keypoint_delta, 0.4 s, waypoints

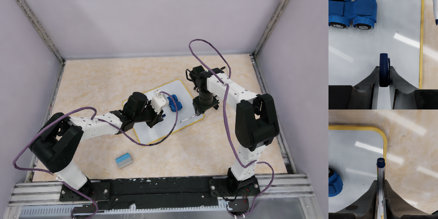R 146 794 438, 15 99 7, 45 -1 -89, 9. L -34 805 419, 72 56 40, 50 -2 -87, 12. Camera 874, -2 87 50, 100 2 0

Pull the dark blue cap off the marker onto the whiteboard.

R458525511504501491495501507 L410502581500498500514497480
